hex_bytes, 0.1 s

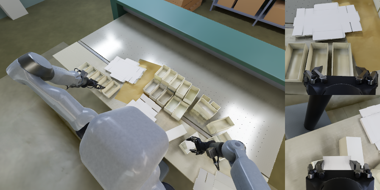R 302 950 186, -41 88 25, -33 -40 86, 67. L -346 942 666, 38 82 43, 78 -2 -63, 88. Camera 1092, 0 86 52, 100 0 0

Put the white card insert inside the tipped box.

8027FD8068008008004D6800800800800800800014
